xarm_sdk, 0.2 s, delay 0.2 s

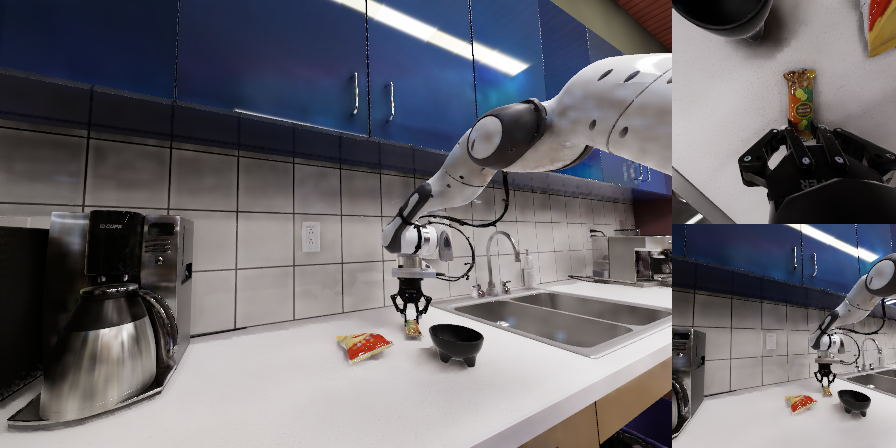R 678 -68 18, -14 11 -98, 58 81 1, 33. Camera 33 447 291, 93 -36 8, -36 -93 -2
arm.set_servo_cartesian([678.1, -67.9, 18.2, 179.6, -10.4, 144.3])
arm.set_gripper_position(322)

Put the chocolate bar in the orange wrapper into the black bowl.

arm.set_servo_cartesian([673.2, -67.4, 45.8, 179.6, -10.0, 144.9])
arm.set_gripper_position(2)
